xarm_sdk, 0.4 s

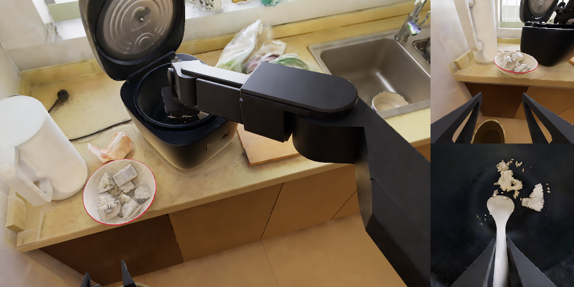R 630 12 145, 20 9 -98, 0 -100 -9, 16. L 307 253 89, 97 7 -24, 7 -100 0, 71. Camera 113 71 773, 54 -15 -83, -27 -96 0
right.set_servo_cartesian([630.2, 11.9, 144.9, -174.8, -11.5, -1.1])
right.set_gripper_position(136)
left.set_servo_cartesian([306.8, 252.6, 89.5, -179.3, -76.0, 3.3])
left.set_gripper_position(600)

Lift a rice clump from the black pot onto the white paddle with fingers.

right.set_servo_cartesian([633.6, 8.8, 148.5, -177.2, -11.8, 1.5])
right.set_gripper_position(0)
left.set_servo_cartesian([306.7, 252.7, 89.5, -179.4, -76.1, 3.4])
left.set_gripper_position(599)
